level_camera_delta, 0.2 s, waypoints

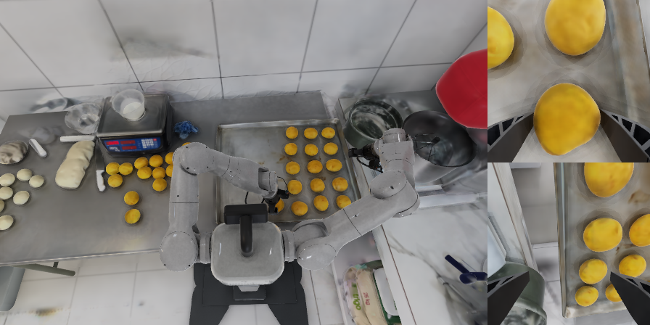R 521 1066 629, -15 93 33, -99 -15 -4, 89. L 125 1174 421, 27 96 -3, -8 0 -100, 81. Camera 1200, -2 87 49, 100 2 0

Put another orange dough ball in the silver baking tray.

R500500500500499501501 L492452508501500499501
